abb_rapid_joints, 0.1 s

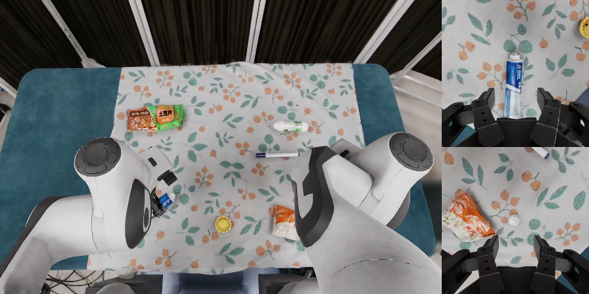R joints -49 -30 41 -170 32 142 -122, 299 -335 129, 0 -1 -100, 64 -77 1, 48. L joints 16 -35 -45 -170 -38 137 11, 285 143 135, -2 -1 -100, -76 -64 2, 58. Camera 157 -37 853, 35 0 -94, 0 -100 0
T_ROB_R: MoveAbsJ [-48.6,-30.5,41.3,-169.9,31.7,141.6,-121.8], vmax, fine, tool0;
T_ROB_R: g_MoveTo 48.3;
T_ROB_L: MoveAbsJ [16.2,-34.6,-45.0,-169.6,-37.6,136.5,10.9], vmax, fine, tool0;
T_ROB_L: g_MoveTo 57.6;

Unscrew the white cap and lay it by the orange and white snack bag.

T_ROB_R: MoveAbsJ [-47.6,-31.3,40.9,-169.8,32.2,140.5,-121.5], vmax, fine, tool0;
T_ROB_L: MoveAbsJ [16.1,-36.0,-44.9,-170.5,-37.2,136.6,11.4], vmax, fine, tool0;
T_ROB_L: g_MoveTo 57.7;
